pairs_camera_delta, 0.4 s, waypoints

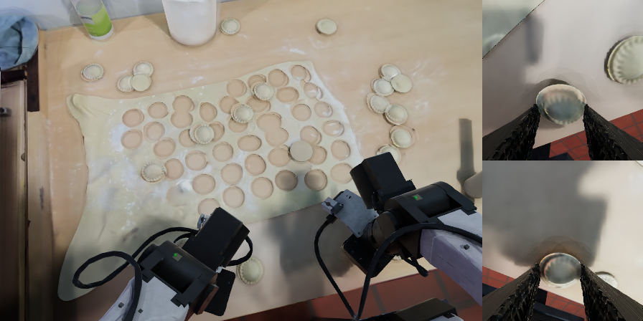R 218 161 662, 1 40 91, 74 -62 27, 47. L -64 217 637, 2 35 94, 95 28 -12, 50. Camera 696, 0 -38 -92

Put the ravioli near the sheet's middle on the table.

R: position x=-2 y=+0 z=+7 rotation rx=+0.8 ry=+0.0 rz=+0.5 grip=+15 | L: position x=+0 y=+3 z=+9 rotation rx=-0.4 ry=-0.5 rz=+0.3 grip=+13
